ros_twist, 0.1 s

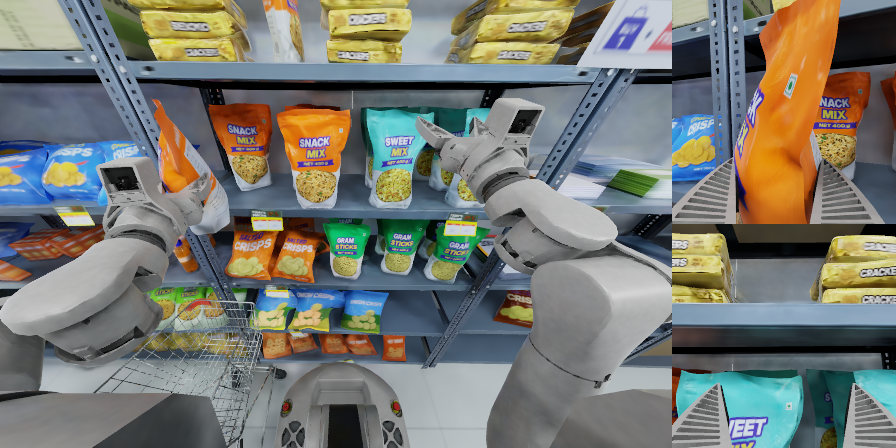R 392 -237 259, 96 -2 29, -1 -100 0, 119. L 309 371 149, 93 36 5, 36 -93 -4, 78. Base. Camera -110 23 299, 84 0 -54, 0 -100 0

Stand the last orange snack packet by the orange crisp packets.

right_twist: {linear: {x: 0.000, y: 0.000, z: 0.000}, angular: {x: 0.00, y: 0.00, z: 0.00}}
right_gripper: {position: 0.120}
left_twist: {linear: {x: 0.030, y: 0.009, z: -0.004}, angular: {x: -0.03, y: 0.05, z: 0.15}}
left_gripper: {position: 0.039}
cmd_vel: {linear: {x: 0.000, y: 0.000}, angular: {z: 0.00}}
